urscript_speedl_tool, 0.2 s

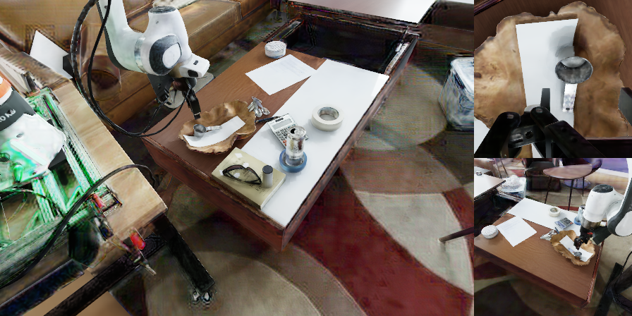R -218 586 692, -1 100 0, -42 -1 91, 68. Camera 725, -8 78 62, 99 11 0

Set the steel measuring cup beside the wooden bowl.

speedl(in_tool([0.003, 0.007, 0.007, 0.00, 0.00, 0.00]), a=5)
rq_move(57)
